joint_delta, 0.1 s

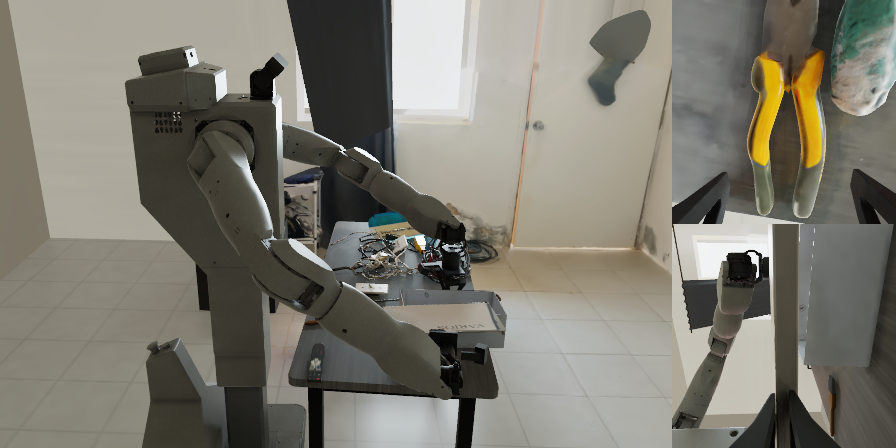R joints -55 -63 93 64 -105 -51 76, 560 -356 164, 14 99 -4, 0 -4 -100, 9. L joints 66 27 -91 -66 -32 -39 64, 667 92 55, 0 0 -100, -11 99 0, 75. Torso joints -275. Base. Camera 292 -1654 931, 0 94 -34, 100 0 0

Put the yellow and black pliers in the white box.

R500500500500500500500491 L497498498505497499497503 B500500500
